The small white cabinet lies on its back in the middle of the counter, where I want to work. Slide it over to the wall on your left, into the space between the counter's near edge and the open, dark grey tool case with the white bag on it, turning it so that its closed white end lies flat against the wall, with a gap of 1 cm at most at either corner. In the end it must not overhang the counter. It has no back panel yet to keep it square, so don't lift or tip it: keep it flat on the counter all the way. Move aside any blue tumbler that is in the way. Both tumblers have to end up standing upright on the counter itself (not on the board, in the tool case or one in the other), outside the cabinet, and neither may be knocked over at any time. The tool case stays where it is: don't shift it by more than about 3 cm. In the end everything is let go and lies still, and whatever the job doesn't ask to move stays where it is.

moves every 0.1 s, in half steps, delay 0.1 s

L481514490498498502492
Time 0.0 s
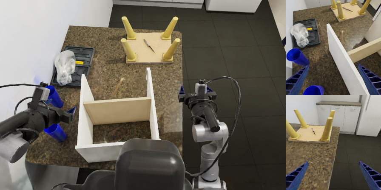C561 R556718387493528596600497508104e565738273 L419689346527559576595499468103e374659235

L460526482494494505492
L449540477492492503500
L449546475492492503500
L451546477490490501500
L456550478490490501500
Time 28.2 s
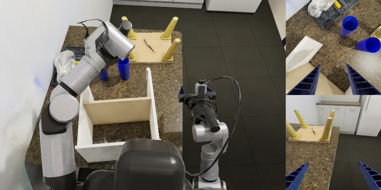C561 R556718387493528596600497508104e565738273 L453693388468591528564499576056e439643318

L528502437489468487500
L526502439489468487500
L526502439490470485500e489476487
L524500441492470485500e476470482
L513500450495468486500
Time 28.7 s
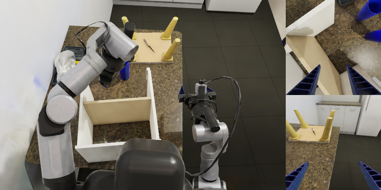C561 R556718387493528596600497508103e565738273 L461694371476597510538500592056e437640317

L515504454494468484500
L518506464496468482500
L521508470496470482500
L510506483497484490500e489484487
L509508487499486492500e490480485
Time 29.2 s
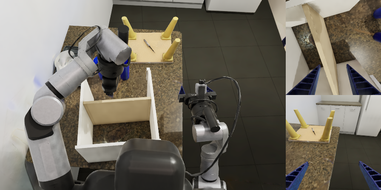C561 R556718387493528596600497508103e565738273 L466696362489599501514500599056e429637314

L507506487501480492500
L508508483499482492500
L507506489499488494500
L505504491499492494500
L505502491499490494500
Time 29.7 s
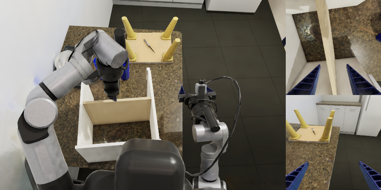C561 R556718387493528596600497508103e565738273 L468697359496600500500500600056e426635312

L505504491500490496500
L505504493500492496500
L505502491500492496500e493488489
L505502491500492496500e493488489
hold
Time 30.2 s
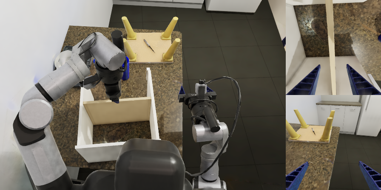C561 R556718387493528596600497508103e565738273 L470698357500600500492500600056e424634311

hold
hold
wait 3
L498526500
L496552500502498500500
L494568499
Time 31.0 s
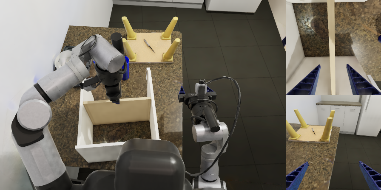C561 R556718387493528596600497508103e565738273 L470703358501600501490499600056e422634311

L496564496
L498554496
L498538498
L498532500
L498528500
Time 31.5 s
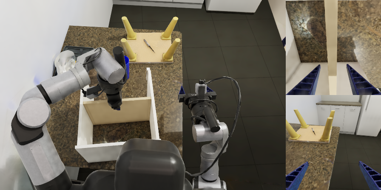C561 R556718387493528596600497508103e565738273 L470715357500600501490499600056e420637312

L498526498
L498520498
L498516500
L498514500
L498514500
